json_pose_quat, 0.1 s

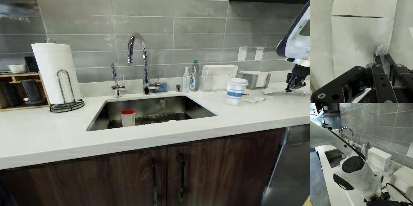R 404 -538 35, 28 -27 -92, -66 65 -39, 11. Camera 117 520 231, 85 -42 -32, -46 -89 -4
{"arm": {"position": [0.404, -0.538, 0.035], "rotation": [0.077, -0.379, 0.904, -0.183], "gripper": 0.011}}

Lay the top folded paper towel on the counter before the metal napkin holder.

{"arm": {"position": [0.404, -0.549, 0.025], "rotation": [0.083, -0.380, 0.901, -0.194], "gripper": 0.000}}
